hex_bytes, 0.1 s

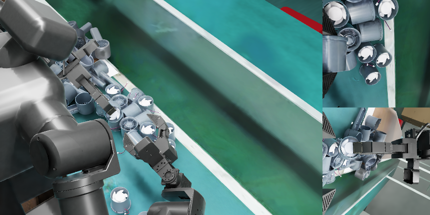R -68 973 851, -45 18 88, 76 -44 48, 80. L -161 1002 949, 62 75 -25, 26 -49 -83, 55. Camera 1137, 0 72 69, 100 0 0

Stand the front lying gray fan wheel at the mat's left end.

7FE7FE81B80080080042E84483782A7587FC8069C6
